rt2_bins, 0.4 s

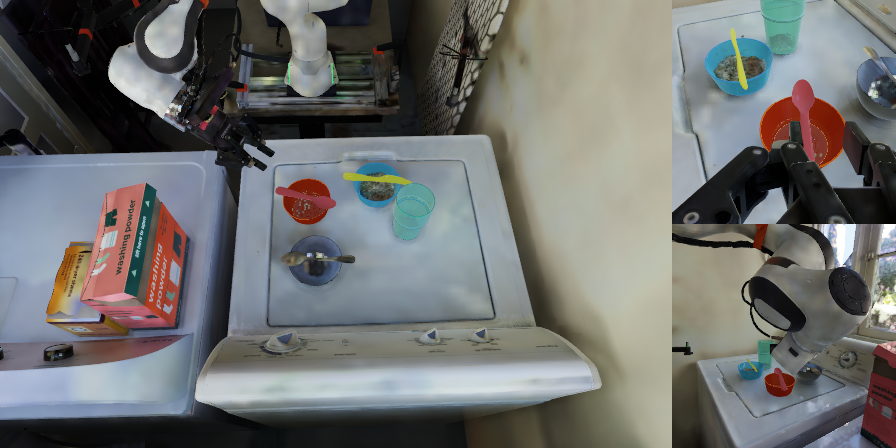R 558 -82 177, 31 80 -52, 93 -37 -1, 36. Camera 1128 66 958, -46 1 -89, 2 100 0

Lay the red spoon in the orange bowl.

1 128 128 128 128 128 128 151
